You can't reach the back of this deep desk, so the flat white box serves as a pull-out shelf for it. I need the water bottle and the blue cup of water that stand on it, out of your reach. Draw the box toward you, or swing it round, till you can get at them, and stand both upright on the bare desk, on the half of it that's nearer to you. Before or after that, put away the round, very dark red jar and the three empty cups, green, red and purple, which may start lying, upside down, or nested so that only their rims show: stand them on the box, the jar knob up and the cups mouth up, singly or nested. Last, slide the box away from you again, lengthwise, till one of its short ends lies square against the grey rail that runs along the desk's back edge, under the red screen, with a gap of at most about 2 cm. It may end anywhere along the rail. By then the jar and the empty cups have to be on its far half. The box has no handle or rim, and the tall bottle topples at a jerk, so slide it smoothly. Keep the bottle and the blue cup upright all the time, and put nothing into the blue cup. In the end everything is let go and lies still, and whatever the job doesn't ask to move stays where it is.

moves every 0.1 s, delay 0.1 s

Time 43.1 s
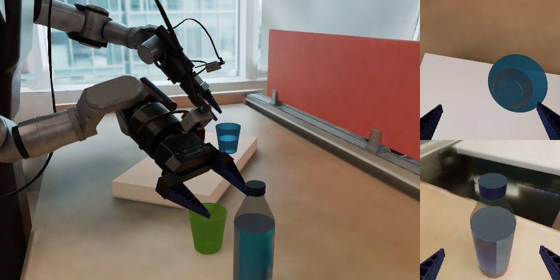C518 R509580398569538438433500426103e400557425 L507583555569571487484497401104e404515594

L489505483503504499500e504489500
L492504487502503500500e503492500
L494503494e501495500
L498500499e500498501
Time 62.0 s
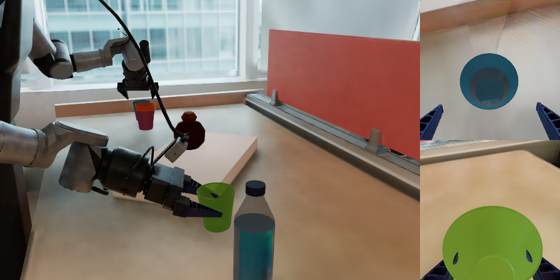C518 R508599438595530506505503400071e398541399 L424594677496571571600500505103e369542599

R533485578506481493490e527516527
R530484588505478494490e531515532
R525484597504476495490e534512537
R517486601502475496490e536509541
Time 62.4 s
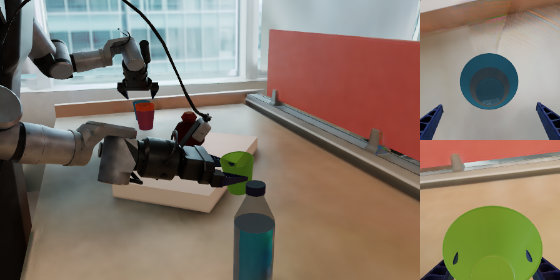C518 R520593468593520532531508405071e407547408 L424594677496571571600500505103e369542599

R508488603500474498490e536504544
R500492599497474500490e535500545
R493494593495475501490e533495545
R488496583494478502490e530491543
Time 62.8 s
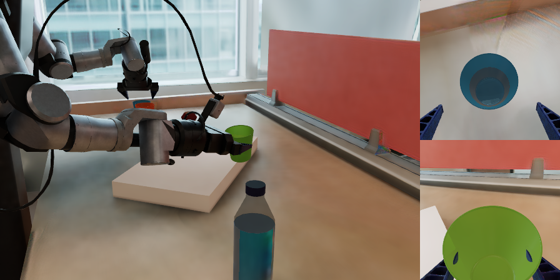C518 R523589515571519568568506427071e423548428 L424594677496571571600500506103e369542599

R484500571492480502490e525489540
R482502558491483502490e520489535
R485503544491486502490e515489529
R488502531494490502490e511491522
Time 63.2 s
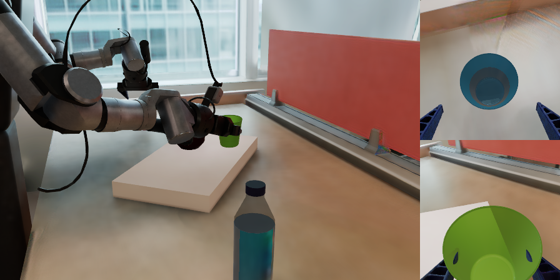C518 R516589543549530582585501448071e432545443 L424594677496571571600500506103e369542599

R493501517496495501490e506494513
R497501506498498500490e502498505
R498500503
hold
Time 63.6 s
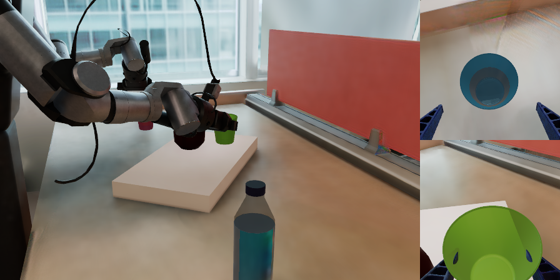C518 R513589549543534583589499454071e435543448 L424594677496571571600500506103e369542599

hold
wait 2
R500502501
R500504501
R500507500
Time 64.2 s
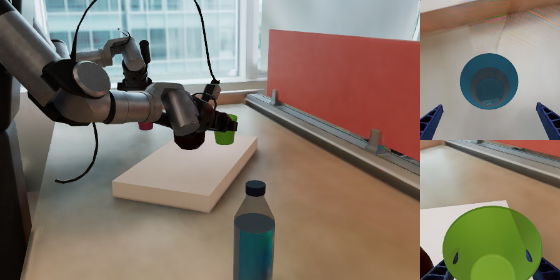C518 R513590550543534583589500454071e434543449 L424594677496571571600500506103e369542599

R500510500
R500512499
R500512499
R500510499
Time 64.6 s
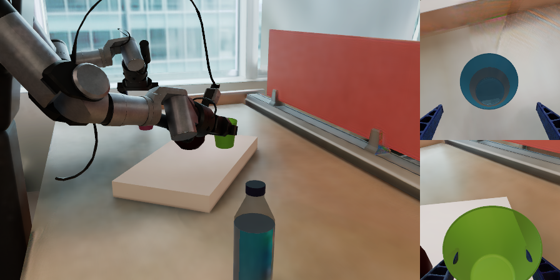C518 R513594550543534584589499455071e433544452 L424594677496571571600500506103e369542599

R500508499
R500506499
R500504499
hold
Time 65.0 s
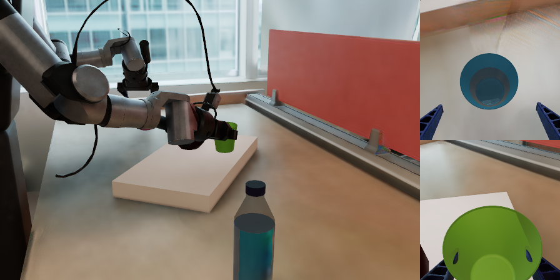C518 R513596550543534583589499454071e432544454 L424594677496571571600500506103e369542599

hold
R499501501500500501533
R499501501500500501533
R500500501500500500524
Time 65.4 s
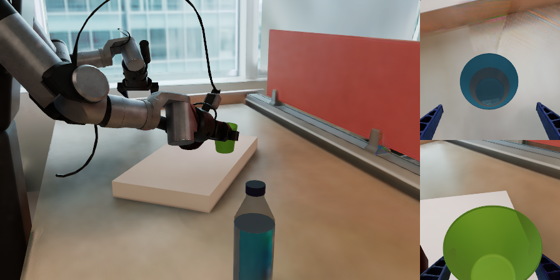C518 R513597549543534583589500454079e432544454 L424594677496571571600500506103e369542599

R500500500500500500506
hold
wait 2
R499499498
R498498496
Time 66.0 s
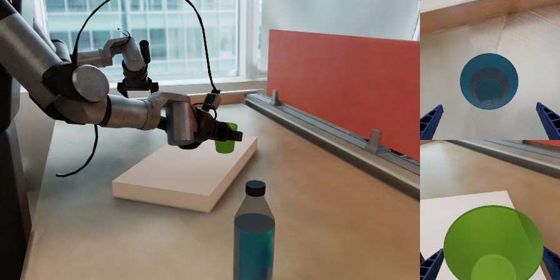C518 R513597550543534583589500454102e432544455 L424594677496571571600500506103e369542599

R496498492
R495497489
R494497488e503498478
R494497489e503497478
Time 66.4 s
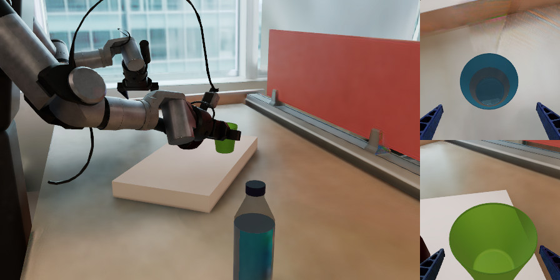C518 R511595546543534583589501454103e432545449 L424594677496571571600500506103e369542599

R496500494
R496498495
R496497492
R497498492
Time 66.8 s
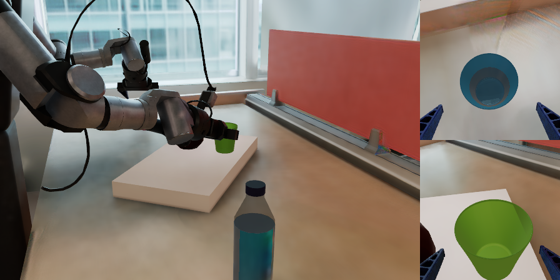C518 R510594543543534584589501454103e433544442 L424594677496571571600500506103e369542599

R496496494
R497492492
R497490492
R496490493
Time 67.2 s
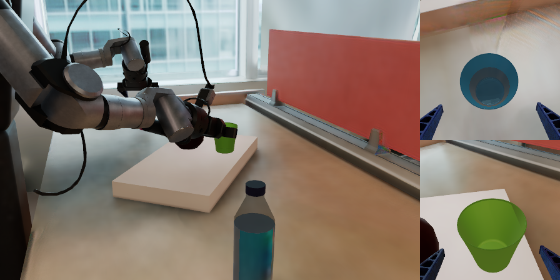C518 R509592541543535583589501454103e433543438 L424594677496571571600500506103e369542599

R496490494
R496490494
R497493495
R498495496
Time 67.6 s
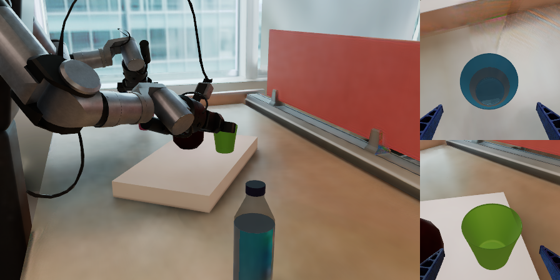C518 R507587538543534583589500454103e434541432 L424594677496571571600500506103e369542599

R499498497
hold
hold
hold
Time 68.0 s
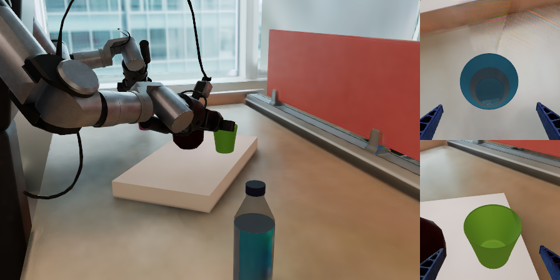C518 R507586538543534583589500454103e433541431 L424594677496571571600500506103e368542599

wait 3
L503498500500502499500e498499502
L511491496500505497500e492495507
L520484489500510496500e486490513
L525483478499514496500e481486517
L522490464496517498500e478483519
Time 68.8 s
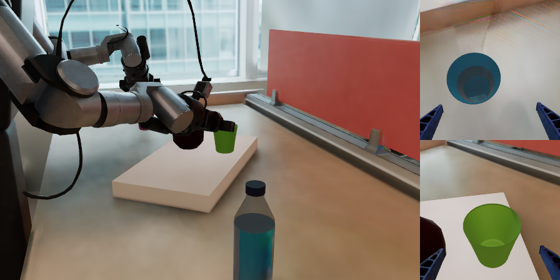C518 R507586537543534583589500454103e433541431 L429590674507571570600495496103e364539603

L514500451494519502500e476481518
L502510443492518506500e477480517
L490517442491516508500e480481514
L484517452492513508500e484484510
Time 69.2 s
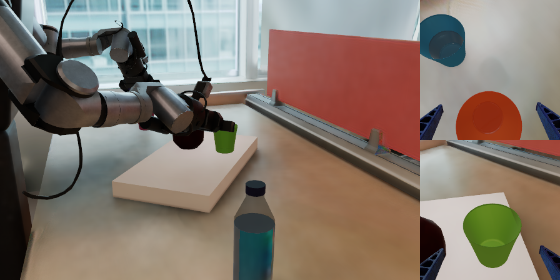C518 R507586537543534583589500454103e433541431 L434590656520578560596495474103e356532610

L487512470495508506500e490490506
L494504488498503502500e496496502
L498501497
hold
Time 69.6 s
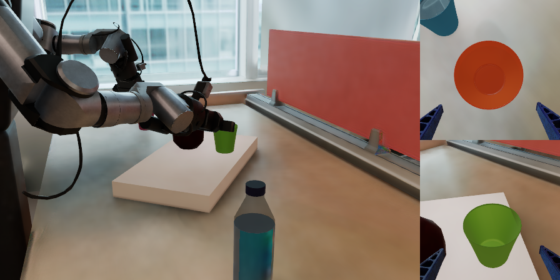C518 R507586537543534583589500454103e433541431 L429595642520584551593500462103e351528613

hold
hold
L502502501
L502504502
L502508504
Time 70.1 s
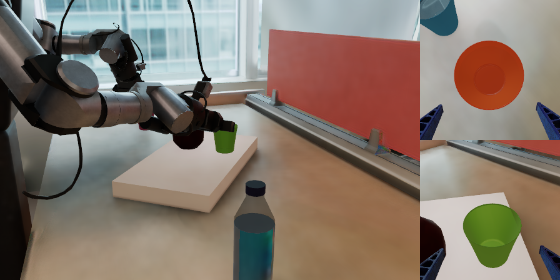C518 R507586537543534583589500454103e433541431 L429595642521584550593500462103e351528613

L502511505
L502512506
L503511506
L503511506
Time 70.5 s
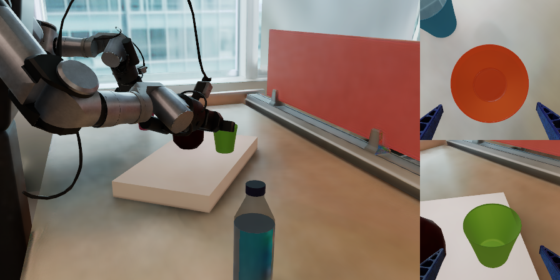C518 R507586537543534583589500454103e433541431 L430599645521584551593500462103e352529612

L503512506
L502512506
L502512506
L503512506
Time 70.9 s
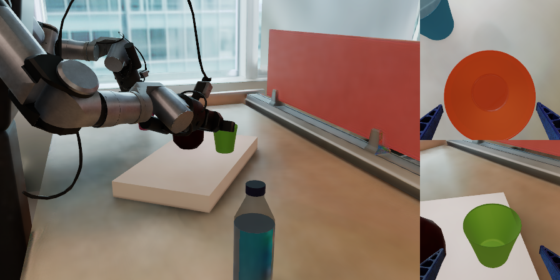C518 R507586537543534583589500454103e433541431 L431603648521584551593500462103e354531611

L503512505
L503511505
L502511506
L502509505
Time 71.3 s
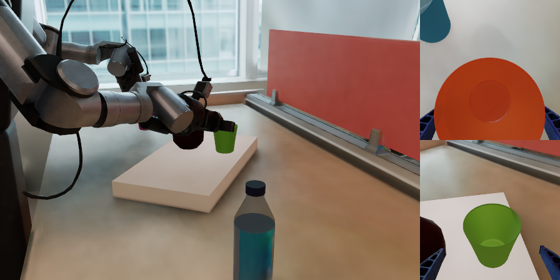C518 R507586537543534583589500454103e433541431 L432607650521584550593500463103e355532610

L501507503
L501504500500500500460
L501502499500500500460
L501501499500500500466
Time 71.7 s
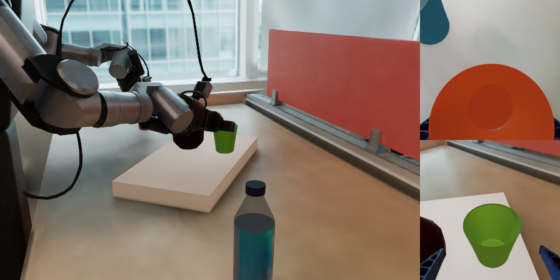C518 R507586537543534583589500454103e433541431 L433610652521584551593500463083e356533609

L501501499500500500480
L501501499500500501480
L501501499500500501480
L500499499
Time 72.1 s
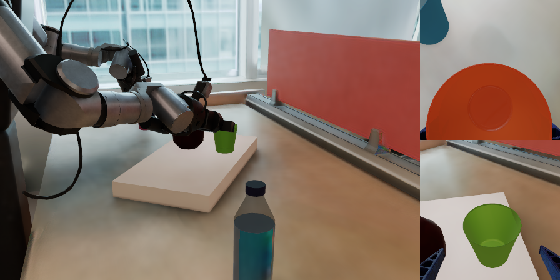C518 R507586537543534583589500454103e433541431 L433610652520584551593500463075e357533609

L499497500
L500492500
L500488501
L501486501
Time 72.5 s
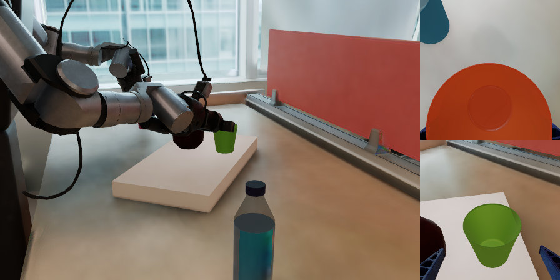C518 R507586537543534583589500454103e433541431 L433608651520584550593500463075e357532610

L500486501
L500489501
L500493501
L500496501
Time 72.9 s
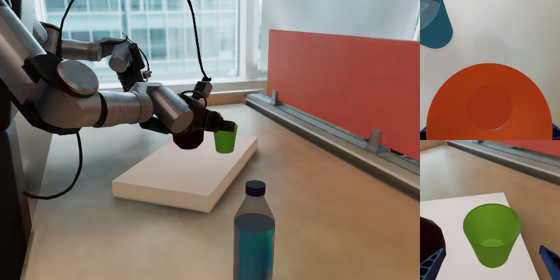C518 R507586537543534583589500454103e433541431 L433604651520584550593500463075e356531611

L500498501
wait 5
L509498493499503499490e504500500
L534497473497512499490e517503497
L564492445496523500490e536505492
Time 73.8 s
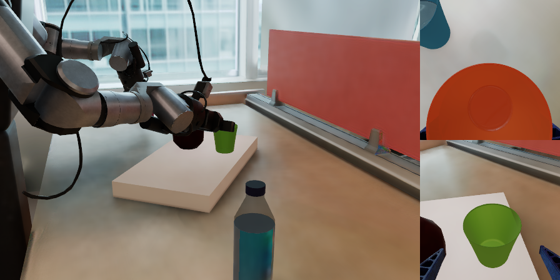C518 R507586537543534583589500454103e433541431 L436603649522584549591500459075e359530611

L584485420496531499490e550503487
L590473407498536498490e557498483
L585464402500538498490e559492479
L571460407503535498490e554487478
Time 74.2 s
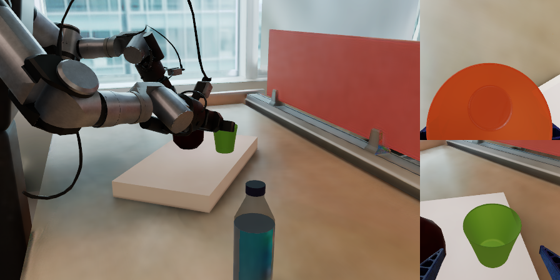C518 R507586537543534583589500454103e433541431 L470594615542586530562497421075e377531605

L551465425504528498490e543486480
L529478454503518499490e526490487
L510492484502506500490e510495494
L501501498
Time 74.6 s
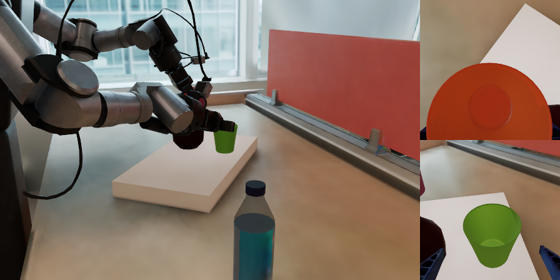C518 R507586537543534583589500454103e433541431 L488582589552584517531499405075e392526599

L499503500
hold
hold
L500504499
L500506499
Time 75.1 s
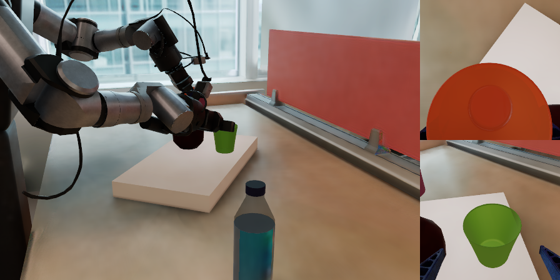C518 R507586537543534583589500454103e433541431 L488582589552584517531500405075e393526599

L500510499
L499513500
L499515500
L499515500
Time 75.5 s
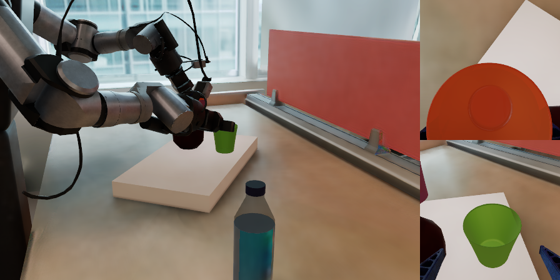C518 R507586537543534583589500454103e433541431 L489585588552584517531500405075e392527598

L499515500
L499515500
L499515500
L498515500
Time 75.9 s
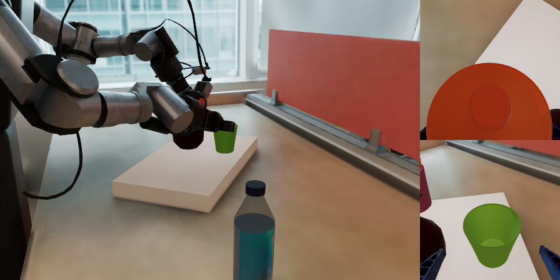C518 R507586537543534583589500454103e433541431 L489591589552584517531500405075e392530597

L498514500
L499514500
L499512499
L499510499
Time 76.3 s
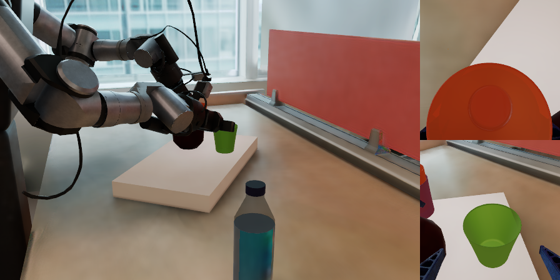C518 R507586537543534583589500454103e433541431 L488596589552584517531500405075e391531596

L499507500
L499505500
L499504500
L499503500
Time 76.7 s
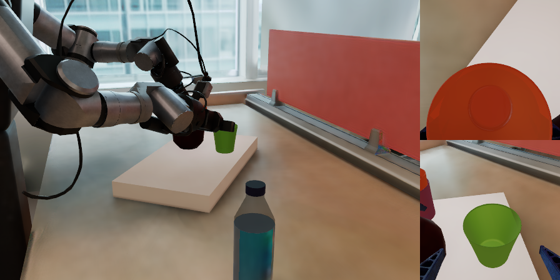C518 R507586537543534583589500454103e433541431 L488598589552584517531500405075e391532595

L499503500500500501529
L499503499500500501529
L499502499500500500522
L500500499500500500505
